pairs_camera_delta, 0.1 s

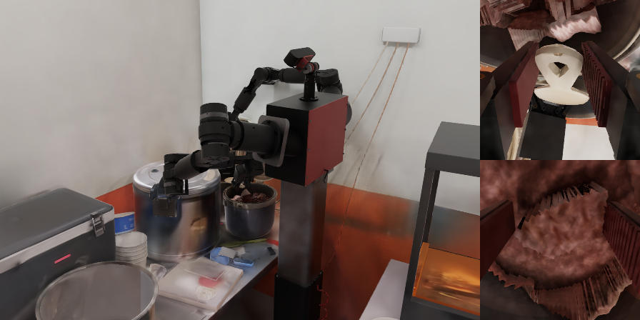R -70 155 2329, 0 94 34, 100 3 -9, 63. L 3 126 2006, -13 45 88, -93 26 -27, 31. Camera 1045, 0 -94 -34

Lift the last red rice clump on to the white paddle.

R: position x=+0 y=+3 z=+1 rotation rx=+0.0 ry=-0.3 rz=+0.0 grip=+1 | L: position x=-4 y=-1 z=+5 rotation rx=+0.7 ry=-0.7 rz=+0.3 grip=-31
